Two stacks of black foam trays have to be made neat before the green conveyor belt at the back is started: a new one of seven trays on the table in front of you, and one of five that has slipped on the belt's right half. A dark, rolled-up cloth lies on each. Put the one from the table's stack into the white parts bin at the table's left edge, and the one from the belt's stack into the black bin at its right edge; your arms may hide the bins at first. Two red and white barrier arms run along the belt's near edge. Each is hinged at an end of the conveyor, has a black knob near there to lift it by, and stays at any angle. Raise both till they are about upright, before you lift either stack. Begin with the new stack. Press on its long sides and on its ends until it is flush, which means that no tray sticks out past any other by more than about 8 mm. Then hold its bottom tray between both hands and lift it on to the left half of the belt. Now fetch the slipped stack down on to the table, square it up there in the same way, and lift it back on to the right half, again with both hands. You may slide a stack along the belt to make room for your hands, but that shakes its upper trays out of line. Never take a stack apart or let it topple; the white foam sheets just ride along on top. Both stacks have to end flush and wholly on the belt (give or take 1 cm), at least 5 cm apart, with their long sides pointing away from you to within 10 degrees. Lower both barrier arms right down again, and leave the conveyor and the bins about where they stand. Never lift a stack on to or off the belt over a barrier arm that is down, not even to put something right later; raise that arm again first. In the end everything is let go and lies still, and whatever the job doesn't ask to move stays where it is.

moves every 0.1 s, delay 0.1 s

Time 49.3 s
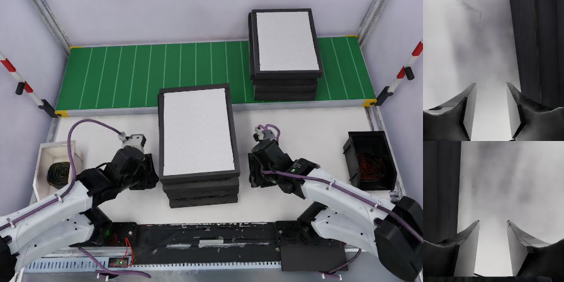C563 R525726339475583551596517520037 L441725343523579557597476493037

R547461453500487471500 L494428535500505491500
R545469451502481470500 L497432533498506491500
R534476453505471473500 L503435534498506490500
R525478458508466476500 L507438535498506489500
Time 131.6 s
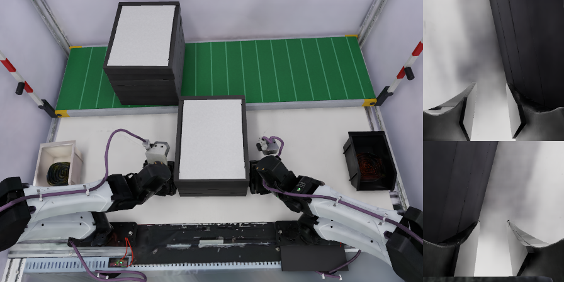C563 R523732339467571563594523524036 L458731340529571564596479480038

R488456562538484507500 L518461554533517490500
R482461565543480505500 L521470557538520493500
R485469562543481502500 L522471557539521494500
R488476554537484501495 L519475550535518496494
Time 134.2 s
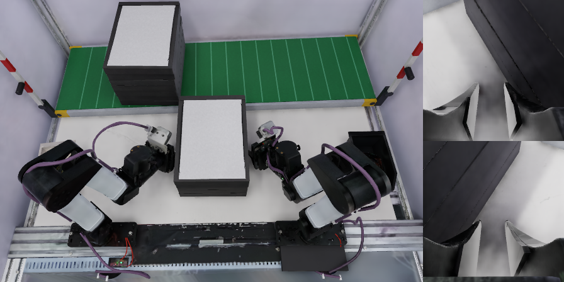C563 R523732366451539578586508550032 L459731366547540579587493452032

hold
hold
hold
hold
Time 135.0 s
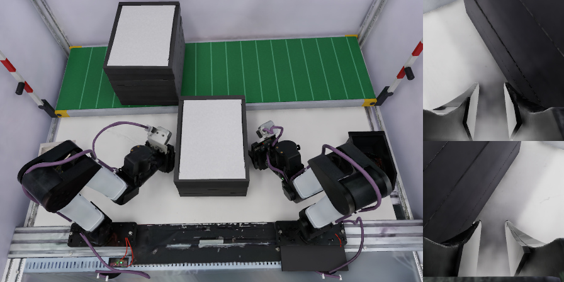C563 R523732366451539578586508550032 L459731365547540579587494452032

R498499499500504501521 L504499502500504499522
R492496498501500503516 L510495501501506497516
R486493496502496505500 L516491500502508494500
R480489495502491507500 L523485498503511492500
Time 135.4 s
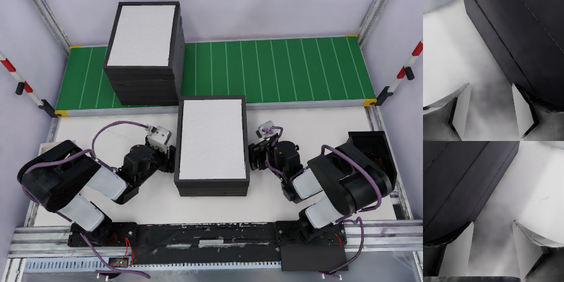C563 R523732366453539579587507548052 L459731366547540578587494451054

R474485493502488509500 L530479497503514489500
R476485492501489508500 L528478496502513490500
R478484491499490507500 L524477497501511491500
R479478490498490506500 L522471495500510492500
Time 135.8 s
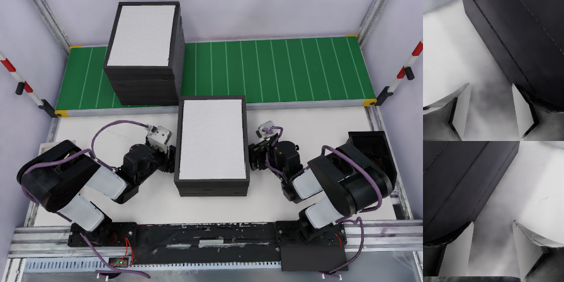C563 R523732366453539579587507548052 L459731366548540578586493450054

R479473489497490506500 L520466495500509493500
R478462491498490507500 L520456497501508492500
R477457492499489507500 L520451498502508492500
R478456495500488508500 L524448502503508491500
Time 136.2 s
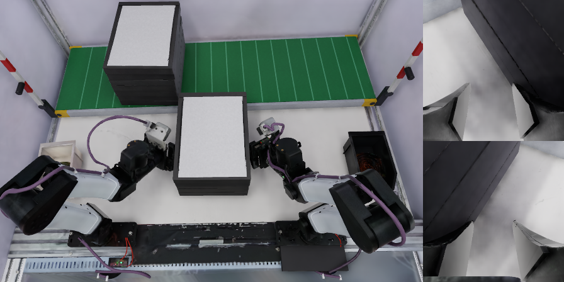C563 R524725365453540579587507549052 L459724365550541576585493448053

R478455498502486509500 L529446507505508489500
R485462506503484509500 L539451516506507488500
R489468511504481509500 L548455522506507488500
R498477519504480508500 L558464530506507488500
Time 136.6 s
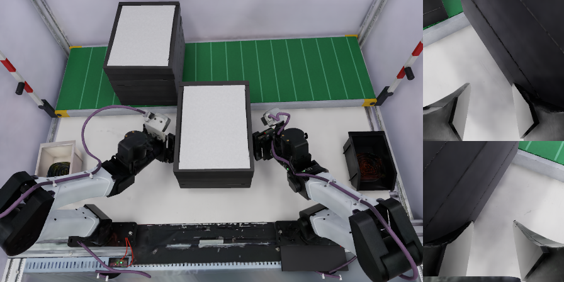C563 R526715368453538580588508548052 L462714368550539578585493448053

R504484525504480507500 L565473533504507489500
R510489532503480507500 L572479538503508490500
R513488538504481508500 L576478543503507489500
R516484547505482508500 L580474550504507488500
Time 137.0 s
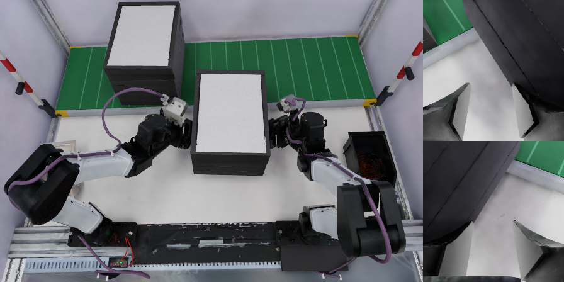C563 R538717378454542578588511546052 L474713380549541577585495448053

R517483552506482509500 L582476551503507489500
R516485556505482508500 L583479550502508489500
R513489556503483509500 L583483549501508490500
R508493554501483509500 L581487547500509491500
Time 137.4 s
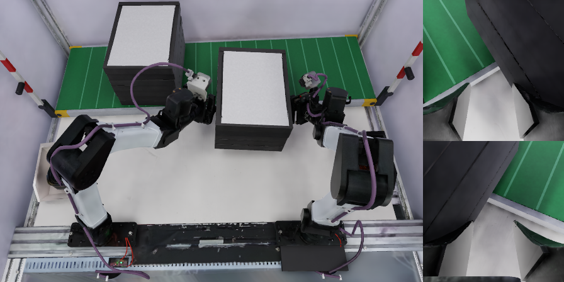C563 R555715399455540580589512544052 L490711401548539578586495449053

R503496552499483509500 L578489546499509491500
R495498549498482510500 L573488544499510491500
R487500548497482510500 L568487543499510490500
R478502542496481511500 L561486540499510490500
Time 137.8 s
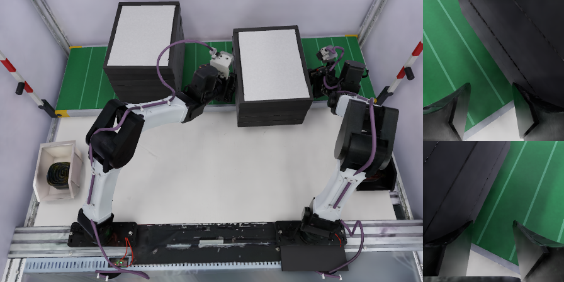C563 R571713422458538582590509542052 L506711420547541578587496450053

R472503539496481510500 L557488536499511490500
R466503534496481510500 L554491527499512490500
R463503530496481510500 L553492520499513490500
R458505523497482509500 L550493512500514490500
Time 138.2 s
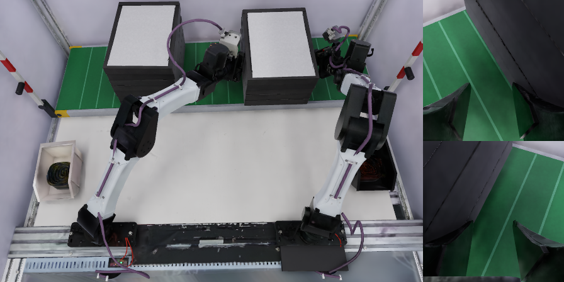C563 R576712438457537582590509543052 L511710437545540580588495453053

R454506519498482509500 L548492508500514489500
R450510510498481509500 L545493501502514489500
R448512506499481509500 L544493496503514488500
R446517499498481509500 L543497488503514488500
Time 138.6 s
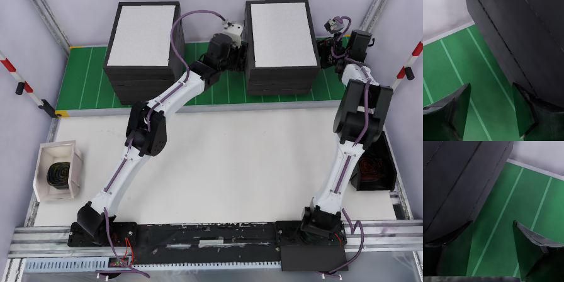C563 R580712449457536583590508543052 L515710449545538581589494454053

R445519495498481509500 L543497485504514488500
R446520494498482509500 L542499483503515489500
R446520493499482508500 L542503482503515489500
R447522493498483508500 L541508481502514490500
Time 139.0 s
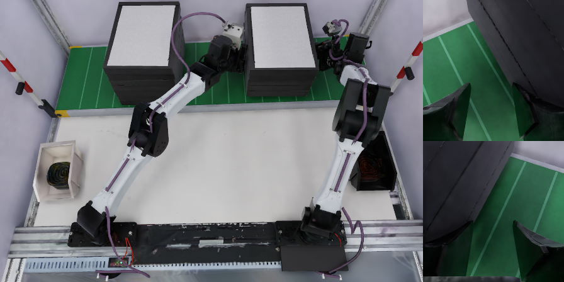C563 R579717450456538582589509544052 L514714449544539581589494454053

R448524491497484508500 L540514481501514491500
R457522492497487506500 L529512486500510493500
R467518494498490505500 L519511493501507495500
R483512497499495502493 L503512502500502497492
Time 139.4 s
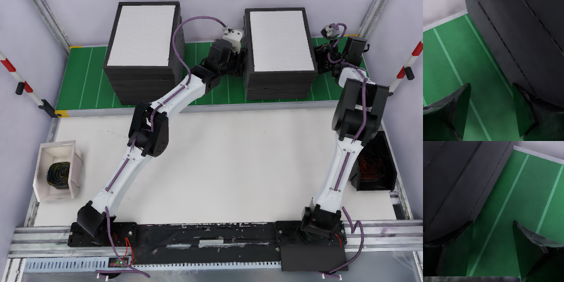C563 R579721450456539581589510544052 L514718449544541580589494454053

R499510499500499500493 L487514511500497499493
R497506499500499501479 L489509511501498498478
R497504498500498501483 L493507508500499498484
R496504498500498501488 L494508507500499498488
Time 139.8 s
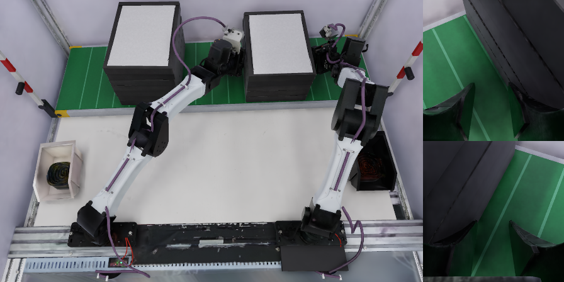C563 R578721450455539581589510544042 L514718449545541580588494454042

R497504498 L495508506
R497504498 L496508505
R497504498 L496508505
R497504498 L497508505
R497504498 L497508505
R497504498 L497508504
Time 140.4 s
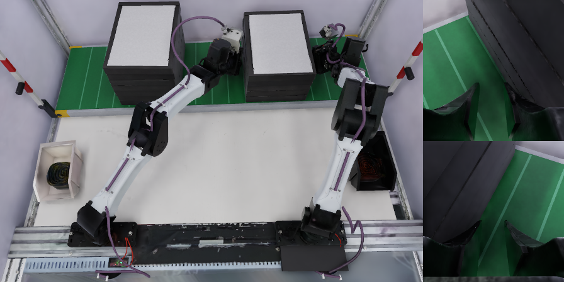C563 R578721450455539581589510545030 L514718450545540580588494454030

R497504498 L497509503
R498505499 L499510502
R499505498 L500513499
R499506498 L501512497
